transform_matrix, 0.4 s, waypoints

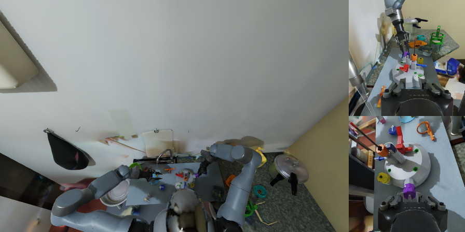R 401 -190 119, -29 41 -87, 93 -12 -36, 32. L 360 127 222, 4 -86 -50, -100 -5 0, 33. Camera -41 38 1313, 70 -3 -72, -5 -100 -1
right matrix: 0.247 0.926 -0.285 0.401 0.906 -0.116 0.406 -0.190 0.343 -0.359 -0.868 0.119; gripper: 0.032
left matrix: 0.027 -0.999 0.043 0.360 -0.502 -0.051 -0.863 0.127 0.864 0.002 -0.503 0.222; gripper: 0.033

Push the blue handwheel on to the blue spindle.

right matrix: 0.392 0.842 -0.370 0.403 0.878 -0.223 0.423 -0.189 0.274 -0.491 -0.827 0.118; gripper: 0.018
left matrix: 0.027 -0.999 0.043 0.360 -0.503 -0.051 -0.863 0.127 0.864 0.001 -0.503 0.222; gripper: 0.034
